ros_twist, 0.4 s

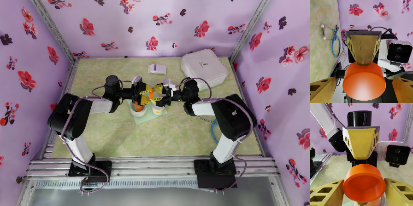R 314 -2 196, 6 100 0, 100 -6 -2, 50. L 313 9 197, -6 -100 -1, 2 -1 100, 75. Camera -106 -6 843, 50 -1 -87, -1 -100 0

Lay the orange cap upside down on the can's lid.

right_twist: {linear: {x: -0.002, y: -0.039, z: -0.006}, angular: {x: -0.13, y: 0.02, z: 0.00}}
right_gripper: {position: 0.009}
left_twist: {linear: {x: 0.003, y: 0.065, z: 0.004}, angular: {x: 0.01, y: 0.00, z: 0.04}}
left_gripper: {position: 0.076}
